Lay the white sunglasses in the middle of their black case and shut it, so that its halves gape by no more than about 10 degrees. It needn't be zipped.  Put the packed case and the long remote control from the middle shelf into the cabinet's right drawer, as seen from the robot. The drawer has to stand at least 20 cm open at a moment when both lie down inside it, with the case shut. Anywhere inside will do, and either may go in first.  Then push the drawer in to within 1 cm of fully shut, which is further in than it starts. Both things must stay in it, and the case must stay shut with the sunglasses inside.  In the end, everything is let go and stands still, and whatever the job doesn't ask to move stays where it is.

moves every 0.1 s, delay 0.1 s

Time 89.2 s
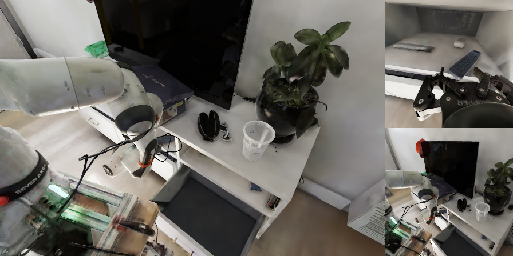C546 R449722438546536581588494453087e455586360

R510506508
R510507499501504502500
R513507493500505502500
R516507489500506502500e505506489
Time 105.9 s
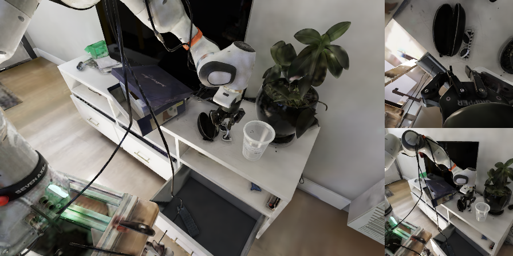C546 R533654396493600500598507517044e445519371

R519501521500510501500
R518501519500509501500
R516501517500508501500
R513501514500508501500
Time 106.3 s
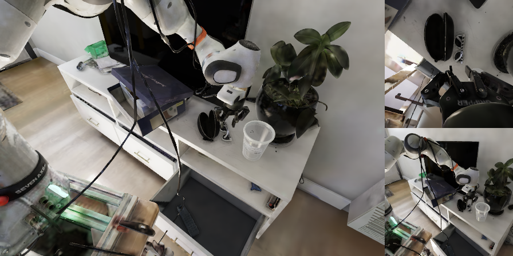C546 R538655400494600502599506510044e447523371

R512500513500507501500
R510500512500506501500
R510500512500506501500
R509500511500506501500
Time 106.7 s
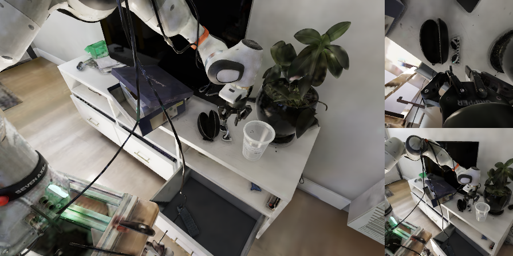C546 R541655403495600503600505505044e449525371

R507500509500505502500
R505500507499504502500
R503500506499503502500
R502500505499503502500
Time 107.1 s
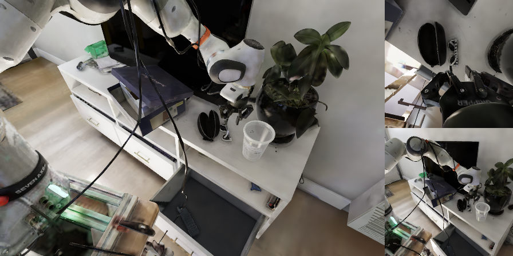C546 R542655404495600504600505503044e449526371

R502500505499502502500
R502500505499502502500
R502500504
R502500502
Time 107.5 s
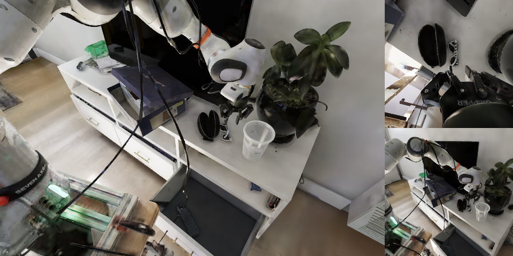C546 R542654405494600504600506502044e450527371

hold
hold
R500500498
R500499497
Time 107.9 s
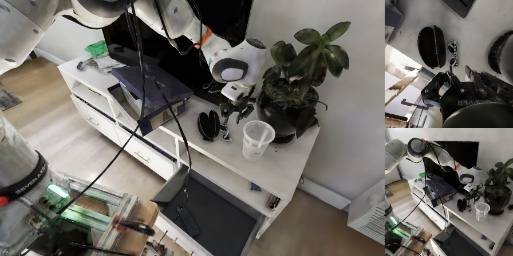C546 R543655406493600504600507501044e450528371

R500499497
R500499498
R500499498
hold
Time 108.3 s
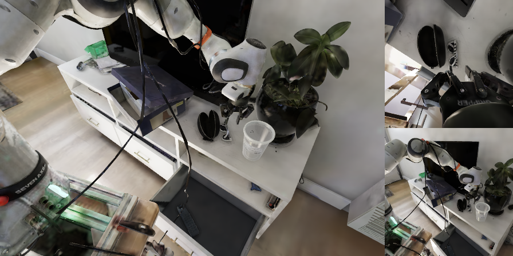C546 R543655405493600503600507501044e450529371

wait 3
R499513506504499501492
R499527512508499502492
R500529514509498502494
R503536516510498501500
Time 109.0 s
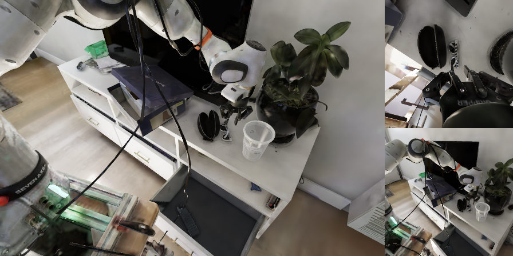C546 R542657406491600505600509501036e451530371

R506536516510498499500
R507531517510498499500
R506529515508498498500
R506524513506498498500
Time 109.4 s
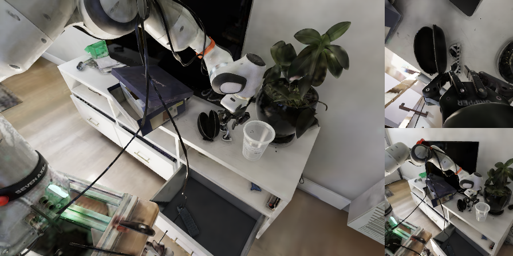C546 R541666408489599511599511502036e454535369

R506521512505499498500
R506515511504499498500
R506514510504499497500
R506513509504499497500
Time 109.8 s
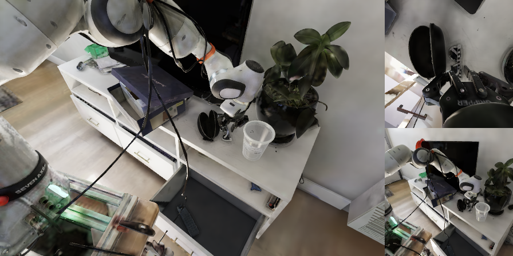C546 R541671410488599512599511503036e456540369

R505513509504500498500
R505514509504500498500
R505514509504500498500
R505513508504500498500
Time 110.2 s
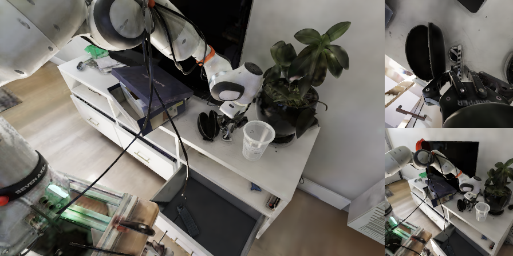C546 R541674410489599512599511504036e456542369

R506510508504500498500
R505508507504500498500
R504507507503500498464
R503507507503500498464
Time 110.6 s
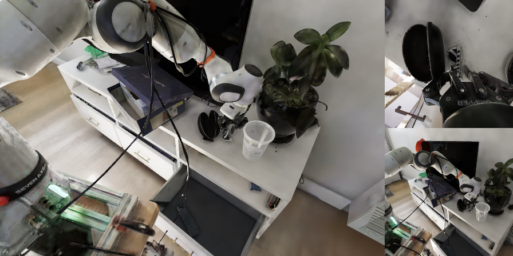C546 R541675410489599512599511504036e456543369

R503507507503500498467
R503506507503500498476
R503505505503500498485
R503503503502499499492
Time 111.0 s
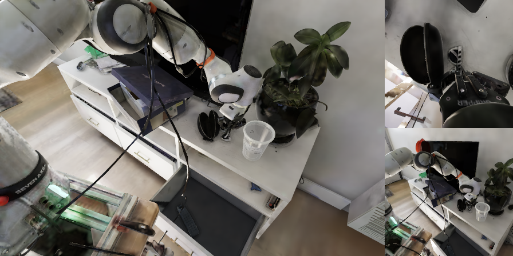C546 R542676412490599513599510504008e456544369

R502501502502499499492
R501501501501500500492
hold
hold
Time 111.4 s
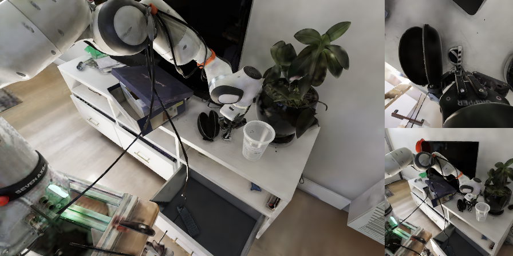C546 R542676412491598515600509504008e457544369

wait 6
R496482498500500498492
R493463497500500497492
R489445496500500495492
R482429494500500495492
R471428494500500494492
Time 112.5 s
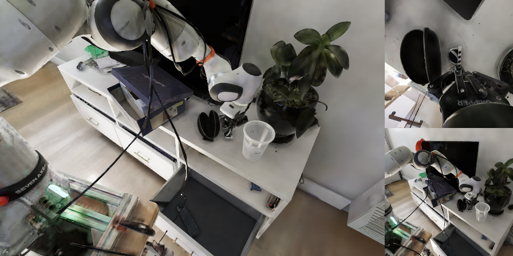C546 R544672413495599516600505504008e455540370

R460433494499500493492
R447450495499500491492
R441465495499500490492
R442476494499500491492
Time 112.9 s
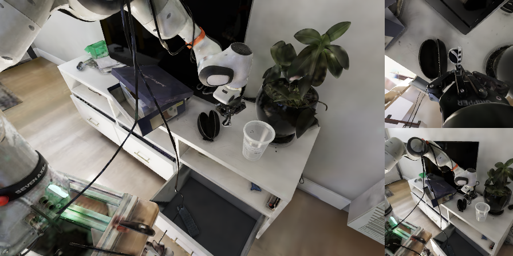C546 R540657416503599517600497504008e448526372

R448482492499500492492
R456483491499500494492
R462485491500500496492
R466487492500500497492
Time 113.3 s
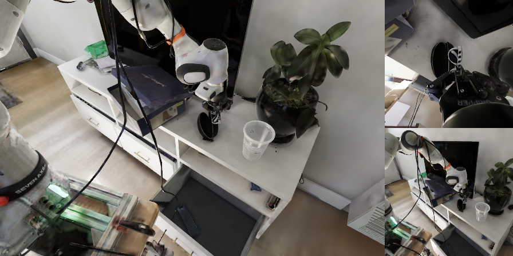C546 R529654417513598516599486504008e438517375

R471487493500500497492
R474487494
R476487495501499498492
R477486495
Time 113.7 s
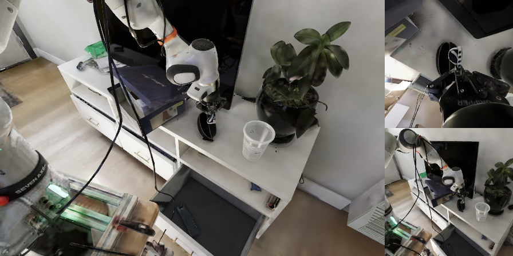C546 R523654418518597515598481503008e435514376

R478486495501499498492
R480486495
R483486495
R485486495
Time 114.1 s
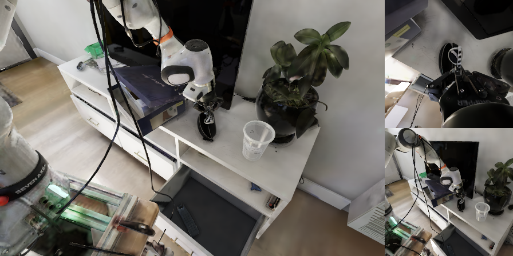C546 R521654418520597516598479503008e434513376

R488486494
R489486494
R489487495
R491490495
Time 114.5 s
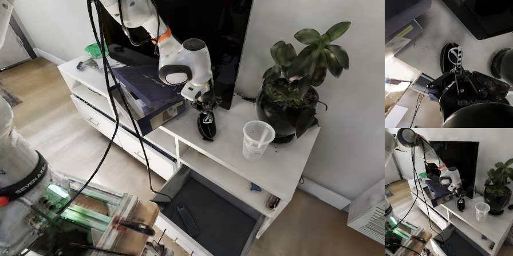C546 R519653418520597516598479504008e432511375

R494494496
R497498497
R500501498
R502503500
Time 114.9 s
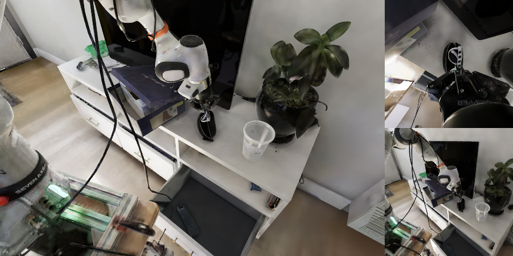C546 R516650417519597517598480504008e431508374

R503503501
R504503501
R504503501
R504503501
R504503501
R503503502
R503503502
R503502502
R502502502
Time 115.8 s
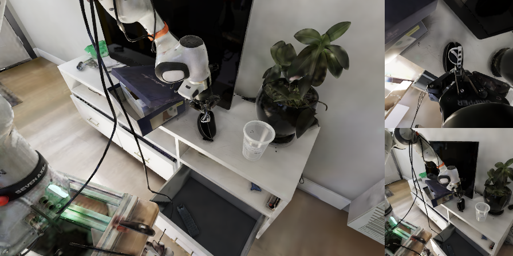C546 R516651416520597517598480504008e431508374

R502501501
hold
hold
hold
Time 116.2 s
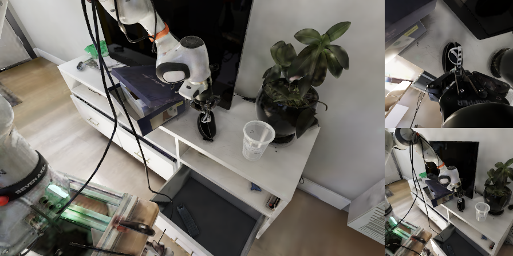C546 R517651417520597516598479504008e431509374

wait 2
R491505501500502505492
R482511503500502511492
R482518505500502512492
R487521506499502510492
R494524505499501507492
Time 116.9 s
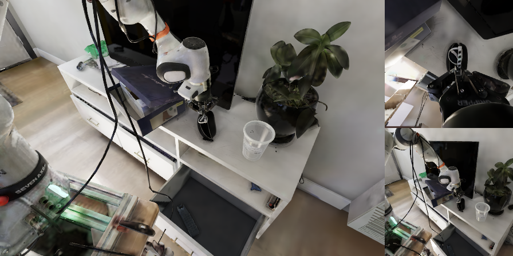C546 R513654417513598516599486503008e432510375

R498526505499501505492
R499520504500501504492
R500514504501501504492
R504508503501501502492
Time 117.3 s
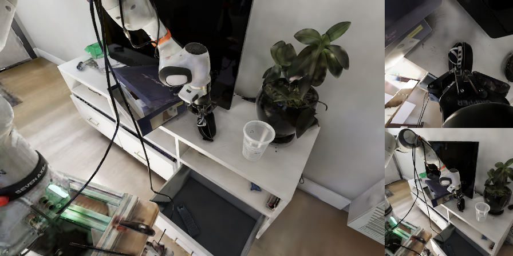C546 R513659418511598515599489503008e433514377

R507506504502501501492
R511508503501501499492
R513509503501501498492
R516509502501501497492
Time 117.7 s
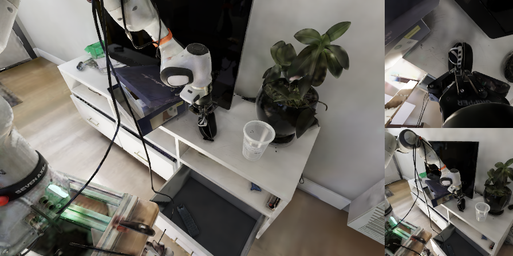C546 R514659418511598515599488503008e433515377

R518510501501500496492
R518510500501500495492
R517511500501500495492
R515511499500500496492
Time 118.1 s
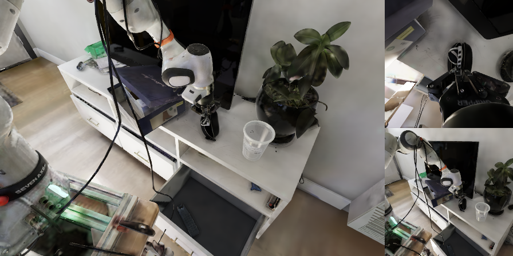C546 R517659419514598515599485502008e434516377

R515511499500499496492
R516512499500499496492
R517512498500499496492
R514512498500499497492
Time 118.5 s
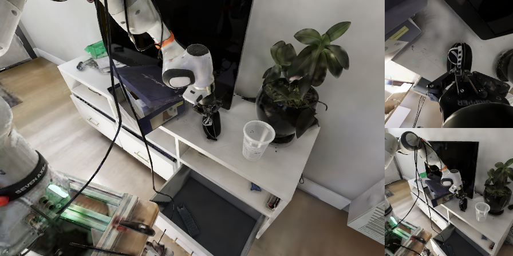C546 R520659420518597516598482502008e434517378

R511512497
R509512497
R509512497
R508512497
R508512497
R508512497
R508512497
R508512497
R508512497
R508512497
R508512497
R508512497
R507510496500501506492
R506507495500502514492
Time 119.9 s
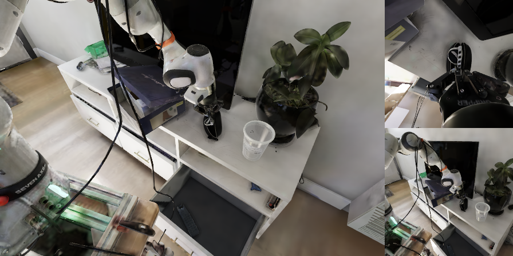C546 R521659420519597516598480502008e435518378

R505508495500503521492
R505508495500503524492
R506509496501502523492
R507509497501501520492
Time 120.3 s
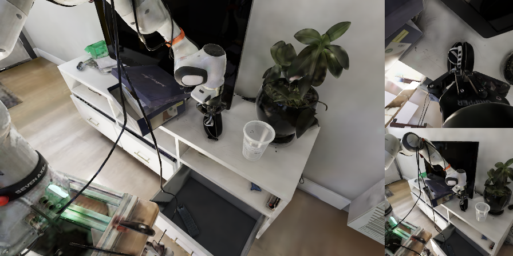C546 R521660419505598517600495500008e438519376

R509509498500500514492
R511508499499500508492
R511508500499500504492
R510507501499500501492
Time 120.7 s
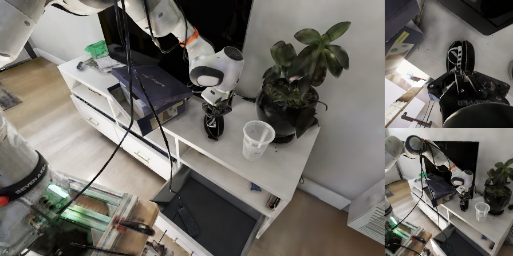C546 R525661419490598519599510499008e445523374

R510506500498500499492
R511505499498500497492
R513504498498501495492
R514504497499501494492
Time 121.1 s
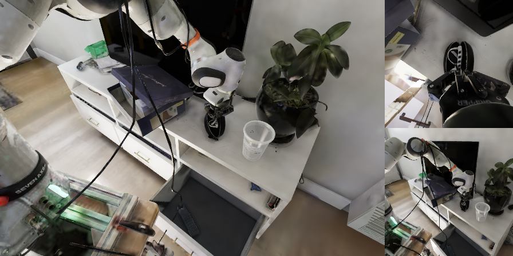C546 R527662419492598518600508499008e446526374

R511504497499501495492
R509504497499500495492
R508503498499500495492
R507503499499500495492
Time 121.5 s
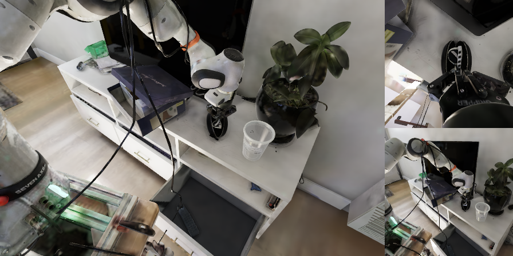C546 R531663419497598518600503499008e446527374

R504503499499500497492
R501502498
R500502498
R500501498
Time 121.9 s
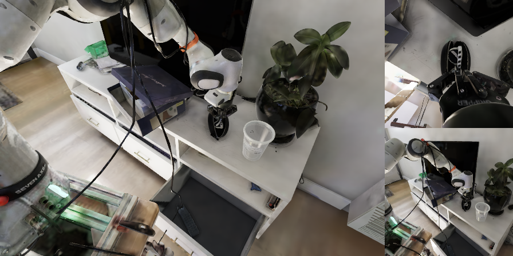C546 R533664419501598518600499499008e446527375

R500501498
R500501498
R499501498
R499501498
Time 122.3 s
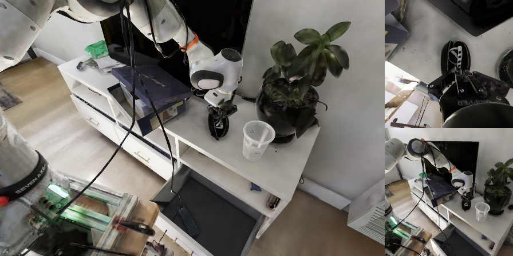C546 R533664419501598518600499499008e446527375

R499501498
R499500498
hold
hold
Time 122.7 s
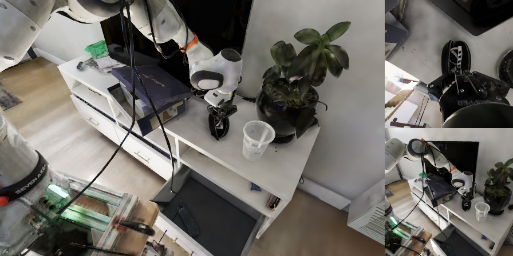C546 R533664419502599517600499499008e446528375

hold
hold
hold
hold
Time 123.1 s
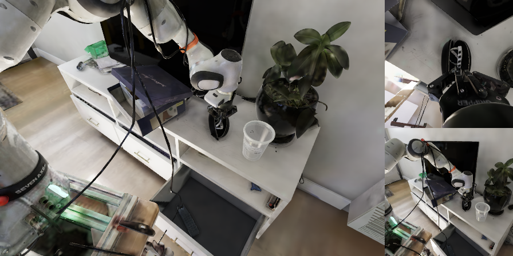C546 R533664419501599517600499499008e446528375

hold
R499498501
R495499501500500498492
R490499502500501496492
R485499502499501494492
R482498502499501493492
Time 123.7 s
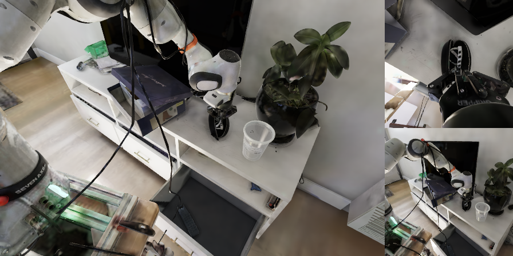C546 R532665419504599517600496498008e445527375

R484497502499501495492
R485497501500501495492
R487497499500502494492
R489497498500502494492
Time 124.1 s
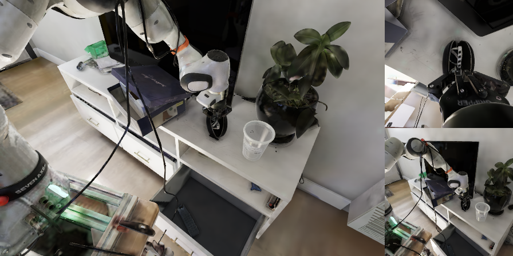C546 R529666420510598515599490498008e442526377

R488498499500501493492
R488498499500501493492
R489498499501500493492
R491497499501500495492
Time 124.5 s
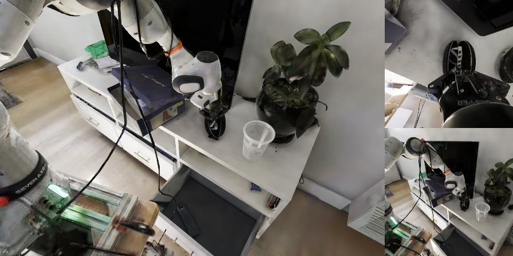C546 R526666420517597515598483497008e439525378

R494496498
R497495498
R499495498
R499495499
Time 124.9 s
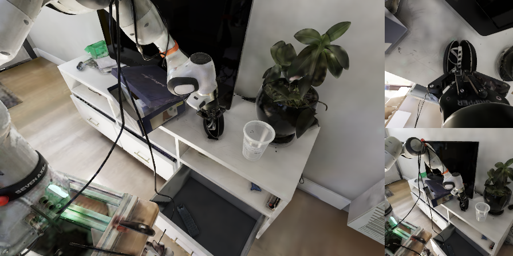C546 R525667419521597515598480496008e438524379

R499495499
R499496499
R499497499
hold
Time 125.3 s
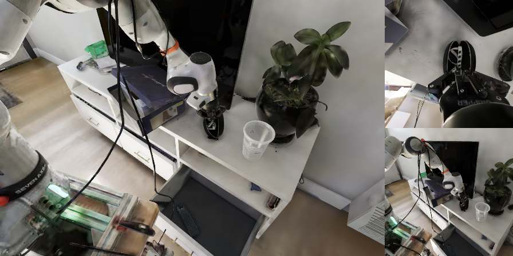C546 R525666419521597516598480496008e438524379

hold
hold
hold
hold
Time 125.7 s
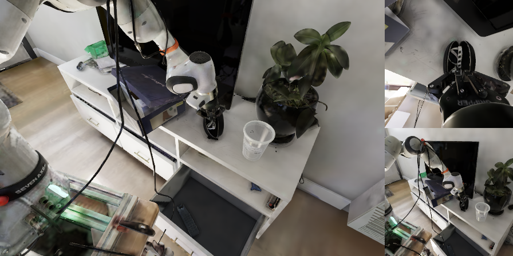C546 R524665419521597516598479497008e437523379

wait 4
R502504501500500498492
R504506501500499495492
R505509501499499493492
R504509501499499494492
R502509502499499496492
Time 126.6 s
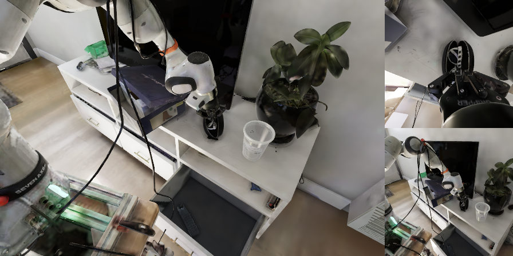C546 R525665419524596515597476497008e437523379

R502507502500499497516
R503506502500500498516
R503505502501500498516
R503505502500500498507
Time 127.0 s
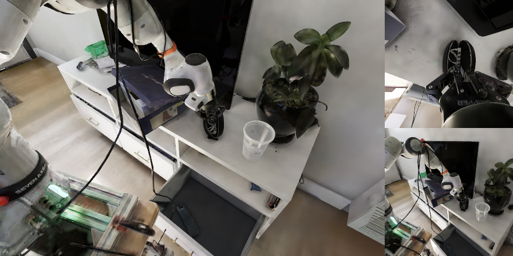C546 R525666419526596515597474498017e437524380

R503505502
R503504501
R503503502
R503501503
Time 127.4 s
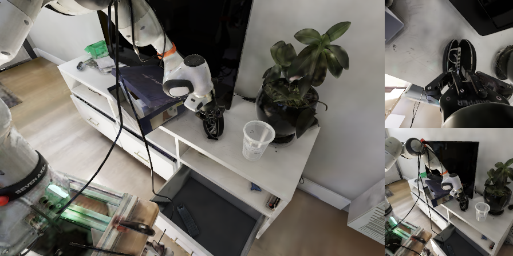C546 R525667419527595514596473498024e437525380

R502500503
R502500502
hold
hold
